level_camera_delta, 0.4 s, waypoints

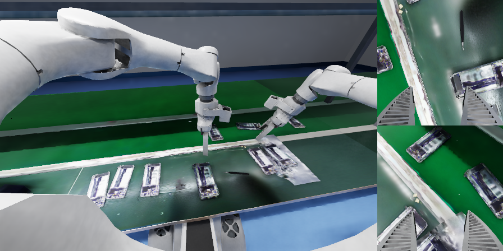R 389 492 594, -32 92 21, 55 0 84, 100. L 77 468 481, 5 100 0, -15 1 -99, 99. Base. Camera 572, -1 59 81, 100 1 0

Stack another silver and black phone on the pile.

R500500500500500500501 L504500541500452483501 B500500500
